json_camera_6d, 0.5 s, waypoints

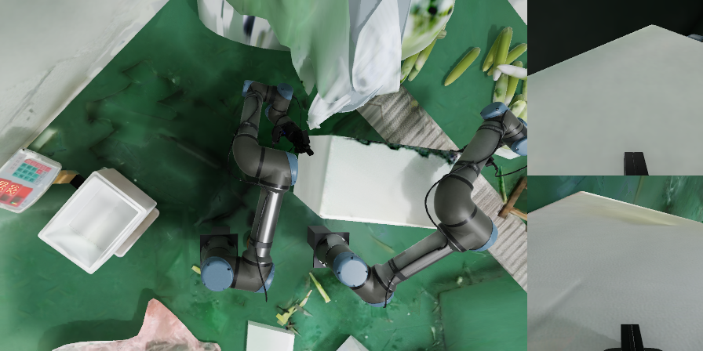R 804 -26 1259, -63 56 53, 1 69 -72, 0. L 198 -97 1189, 49 70 -51, -16 65 74, 1. Camera 1441, 11 9 -99
{"right": {"position": [0.804, -0.026, 1.259], "rotation": [0.774, 0.451, 0.444, 0.011, 0.692, -0.722], "gripper": 0.000}, "left": {"position": [0.198, -0.097, 1.189], "rotation": [-0.855, 0.282, -0.435, -0.161, 0.653, 0.740], "gripper": 0.001}}

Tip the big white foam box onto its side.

{"right": {"position": [0.817, -0.007, 1.265], "rotation": [0.778, 0.454, 0.434, 0.020, 0.673, -0.739], "gripper": 0.000}, "left": {"position": [0.180, -0.094, 1.194], "rotation": [-0.852, 0.273, -0.447, -0.162, 0.673, 0.721], "gripper": 0.000}}
